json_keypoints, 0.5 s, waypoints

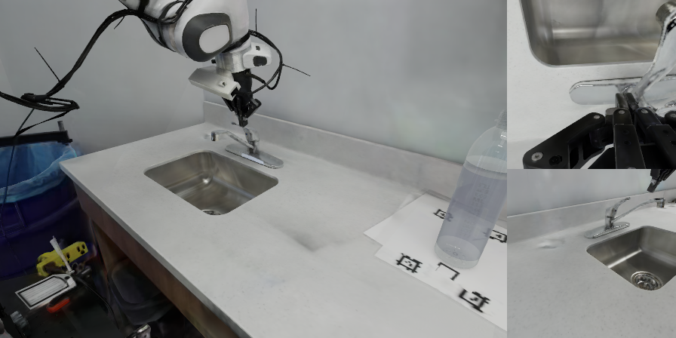R 656 35 170, 32 15 -94, 1 99 16, 0. Camera 78 -481 404, 69 57 -44, 64 -77 0
{"arm": {"points": [617.4, 16.8, 282.0, 655.8, 24.9, 168.1, 656.0, 44.6, 171.3]}}

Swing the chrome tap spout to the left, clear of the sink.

{"arm": {"points": [580.0, 36.9, 240.6, 614.8, 51.0, 126.2, 614.2, 70.5, 130.2]}}
